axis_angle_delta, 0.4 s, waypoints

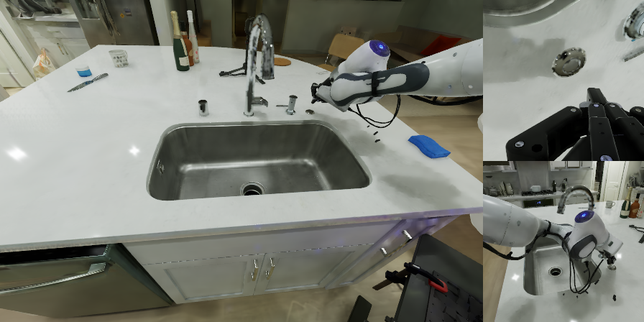R 794 -430 869, 55 -28 -79, 80 44 40, 0. Camera 445 428 1277, 49 -53 -69, -71 -70 3

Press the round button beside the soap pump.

position: 0.2 -0.2 -2.7; rotation: -0.82 0.55 0.17 0.1; gripper: 0.0
